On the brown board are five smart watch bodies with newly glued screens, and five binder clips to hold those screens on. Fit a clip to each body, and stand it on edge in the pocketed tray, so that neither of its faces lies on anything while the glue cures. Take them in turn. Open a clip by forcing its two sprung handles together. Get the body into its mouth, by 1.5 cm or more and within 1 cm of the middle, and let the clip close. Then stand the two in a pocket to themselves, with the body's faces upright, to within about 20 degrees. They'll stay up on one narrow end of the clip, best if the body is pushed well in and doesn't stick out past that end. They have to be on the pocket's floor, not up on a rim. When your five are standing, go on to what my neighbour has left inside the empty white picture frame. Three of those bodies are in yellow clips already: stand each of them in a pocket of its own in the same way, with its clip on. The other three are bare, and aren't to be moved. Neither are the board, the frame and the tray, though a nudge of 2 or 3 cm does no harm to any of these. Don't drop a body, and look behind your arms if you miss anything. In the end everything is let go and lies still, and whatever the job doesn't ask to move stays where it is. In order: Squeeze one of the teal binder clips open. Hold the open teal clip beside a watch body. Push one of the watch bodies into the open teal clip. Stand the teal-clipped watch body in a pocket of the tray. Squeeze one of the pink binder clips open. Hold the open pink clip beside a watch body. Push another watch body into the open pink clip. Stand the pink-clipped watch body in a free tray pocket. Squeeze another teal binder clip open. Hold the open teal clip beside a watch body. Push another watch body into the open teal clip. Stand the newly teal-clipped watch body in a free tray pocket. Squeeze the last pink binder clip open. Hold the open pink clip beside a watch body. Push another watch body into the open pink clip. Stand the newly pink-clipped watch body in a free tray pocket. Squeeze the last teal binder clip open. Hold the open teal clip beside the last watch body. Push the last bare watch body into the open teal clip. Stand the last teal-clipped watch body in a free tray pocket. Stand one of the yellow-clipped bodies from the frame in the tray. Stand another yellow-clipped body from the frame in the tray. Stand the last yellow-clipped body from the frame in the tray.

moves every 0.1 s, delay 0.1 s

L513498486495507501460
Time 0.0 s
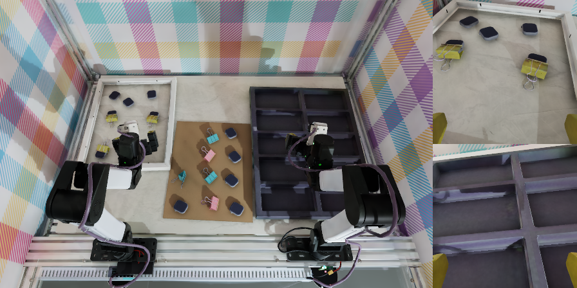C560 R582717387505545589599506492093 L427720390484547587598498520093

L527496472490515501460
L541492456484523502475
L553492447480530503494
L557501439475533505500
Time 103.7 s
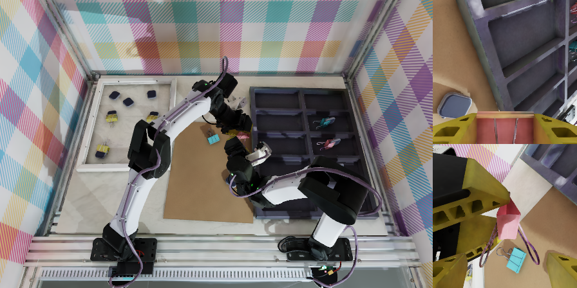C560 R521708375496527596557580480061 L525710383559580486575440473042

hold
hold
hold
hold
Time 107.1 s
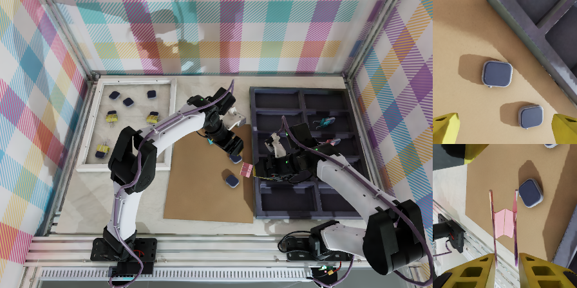C560 R532704342428569504568571517016 L512716372535594501564477427073

R491491470489488513490 L500519506521511509500
R494493479491493509490 L501507514516504504500
R496496483491496506490 L502499520512500501500
R497498485490497504490 L501499517509498500500
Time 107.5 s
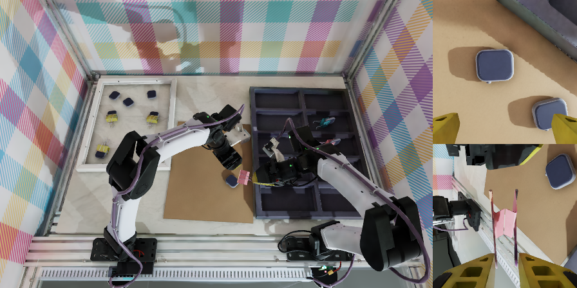C560 R530702337420559493557579521016 L511722368528596510554493416073

R498500487491498503490 L500501514507498501500
R499501490493499502490 L500501513507498501500
R500500494496499501490 L500501511505498501500
R500500497 L499502507503498500500
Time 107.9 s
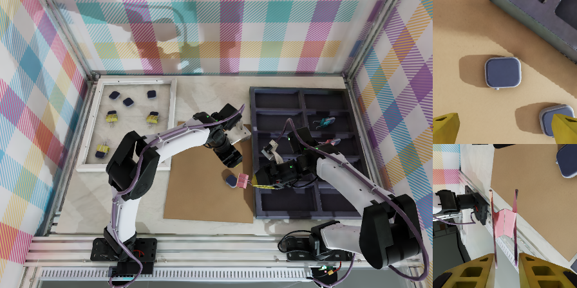C560 R529702334418556488554583517016 L512722371528595515554497416073

L499503503
L500503501
hold
hold
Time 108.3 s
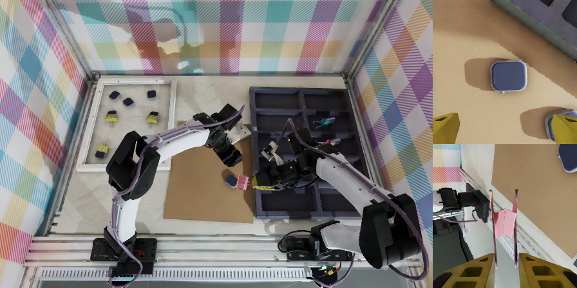C560 R529702333418555486553583516016 L512722372528595517554499416073

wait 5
R500499502 L508512504502498499500
L517524508503497497500
L516537508502497498500
L512551502
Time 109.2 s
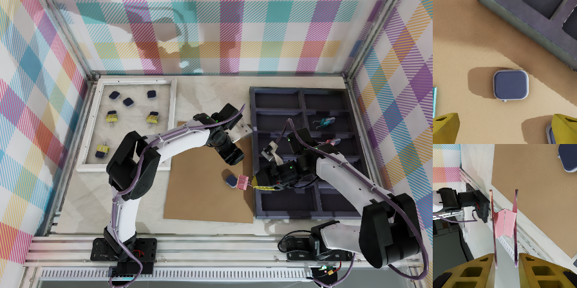C560 R529702333418556486554583516016 L514722374531593521555500417073

L504549497497498503500
L501538497497498503500
L502526498497499503500
L502523498497499503500
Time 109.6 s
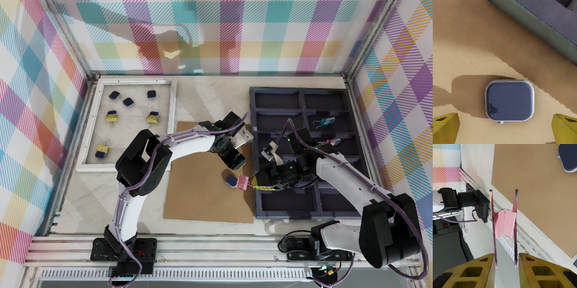C560 R529702333418556486554583516016 L516732375529593520556500417073

L501523497497500503500
L501519497497500502500
L502514498
L502512498
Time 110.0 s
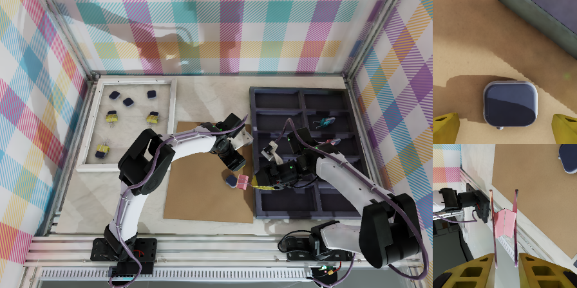C560 R529702333418555487553583516016 L516735374528594519557500418073

L501513498
L501513498
L501511498
L501507498
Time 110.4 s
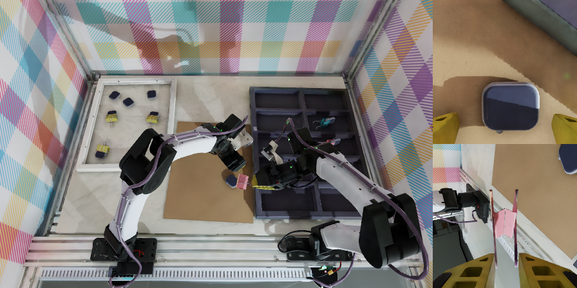C560 R529702333418556487554583516016 L516737374527594518557500418073

L502502499
hold
hold
hold
L500501500500500500480
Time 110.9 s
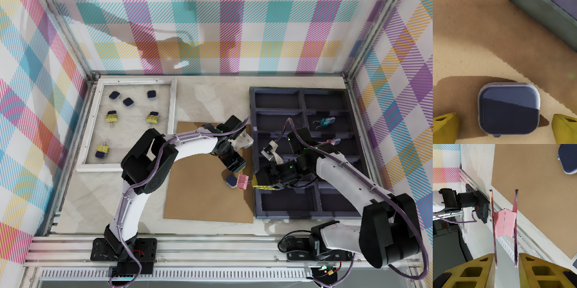C560 R529702333418556487554583516016 L516738374527595518557499418073

L500501500500500500480
L500501499500500501483
L500500499500500501493
L500501499500500500490
